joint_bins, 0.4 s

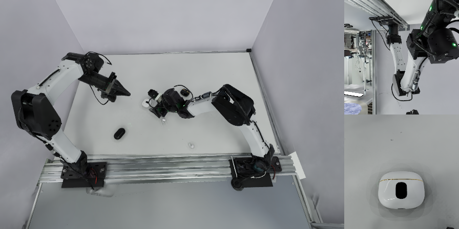R joints 54 131 76 21 -2 -2, 338 79 40, 45 70 -55, 84 -54 0, 75. L joints -14 99 86 -80 68 -86, 257 173 262, -26 -88 -39, 96 -29 1, 0. Camera -197 -12 876, 49 0 -87, -3 -100 -2

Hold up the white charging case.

129 138 141 125 128 128 206 128 128 128 128 128 128 1
